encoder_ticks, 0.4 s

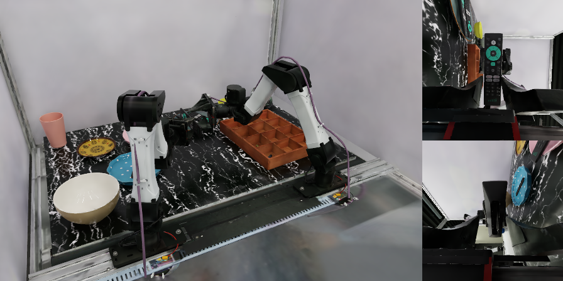R joints 20 122 60 62 -59 90, 375 8 160, 19 98 0, 0 0 -100, 66. L joints -29 103 27 75 14 -90, 341 35 154, 74 -67 -1, 1 0 100, 44. Camera -633 421 705, 78 -37 -51, -44 -90 0
2278,3437,2735,2748,1377,3074,66,1722,3222,2358,2904,2202,1019,44

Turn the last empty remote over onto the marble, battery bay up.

2284,3452,2757,2735,1382,3067,67,1722,3222,2358,2904,2202,1019,28
